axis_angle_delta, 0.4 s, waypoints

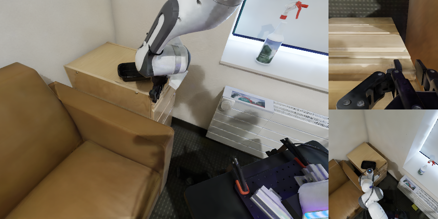R 619 245 -17, 6 7 -100, -73 69 1, 28. Camera 59 438 504, 65 -28 -71, -34 -94 6

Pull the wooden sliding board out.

position: -2.3 -2.4 -0.3; rotation: 0.05 -1.00 -0.03 0.4; gripper: 0.0
